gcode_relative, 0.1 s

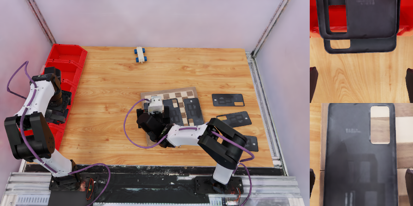R 297 -19 54, 86 11 -49, 13 -99 0, 91. L 289 382 97, 3 30 -95, 100 -8 0, 85. Camera -157 -26 992, 49 0 -87, 2 -100 1

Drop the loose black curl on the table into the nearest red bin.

T1 G91 G1 X0.0 Y0.0 Z0.0 A0.0 B0.0 C0.0 S91.6
T2 G91 G1 X-6.1 Y-5.7 Z-0.2 A-0.7 B-0.4 C-0.9 S80.9
